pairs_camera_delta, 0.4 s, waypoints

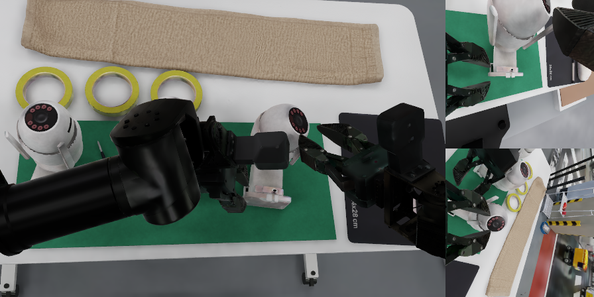R 147 -22 733, -45 -43 78, 87 -41 28, 33. L 36 82 822, 34 39 86, -8 92 -38, 33. Camera 851, 14 -35 -93

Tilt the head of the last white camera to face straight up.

R: position x=+0 y=+0 z=+0 rotation rx=+0.0 ry=-0.1 rz=+0.0 grip=-1 | L: position x=+3 y=+4 z=+9 rotation rx=+0.3 ry=-0.3 rz=-0.4 grip=-33
